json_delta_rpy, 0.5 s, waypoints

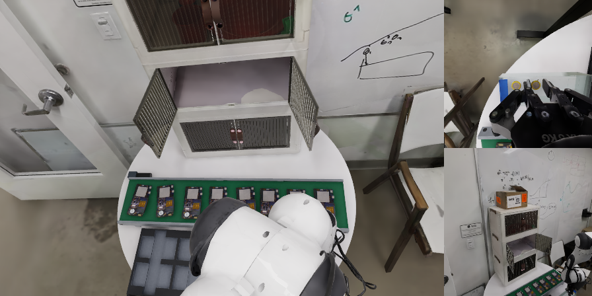R 402 -259 54, -14 -1 -99, -6 100 0, 31. Camera 166 -185 1166, 50 20 -84, 14 -98 -15

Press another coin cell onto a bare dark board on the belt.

{"arm": {"position": {"x": 0.8, "y": -0.7, "z": -0.8}, "rotation": {"roll": -0.1, "pitch": -0.1, "yaw": 0.0}, "grip": 0.00}}
